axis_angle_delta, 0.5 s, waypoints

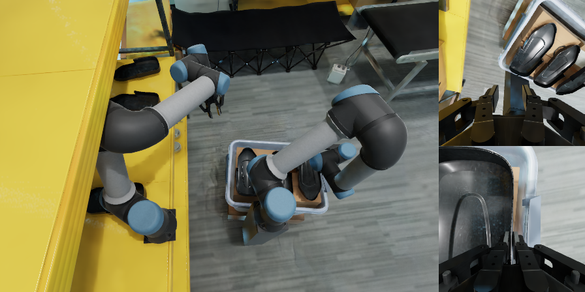R 269 -627 -131, 16 -2 -99, -14 -99 0, 5. L 453 -40 207, -47 -18 -87, 36 -93 0, 34. Camera -180 -26 1044, 48 -2 -88, -9 -100 -2

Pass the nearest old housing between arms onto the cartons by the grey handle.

right position: -0.1 0.0 -1.3; rotation: 1.00 0.03 -0.08 0.2; gripper: 0.0
left position: 0.0 0.0 0.0; rotation: -0.26 -0.31 -0.91 0.1; gripper: 3.4
